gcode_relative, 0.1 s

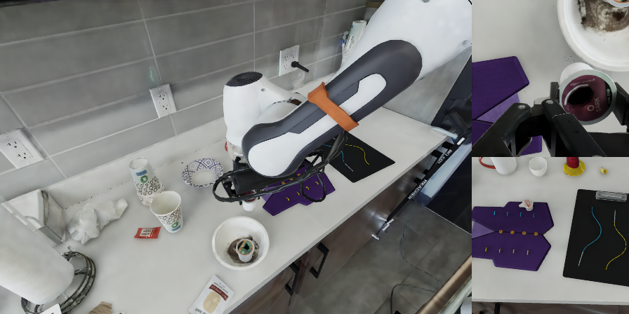R 508 284 124, -1 -1 -100, 22 98 -1, 49. Camera 159 500 631, 67 -35 -65, -51 -86 -6

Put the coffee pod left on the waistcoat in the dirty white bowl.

G91 G1 X-5.2 Y11.4 Z-0.4 A0.0 B0.0 C0.0 S8.5
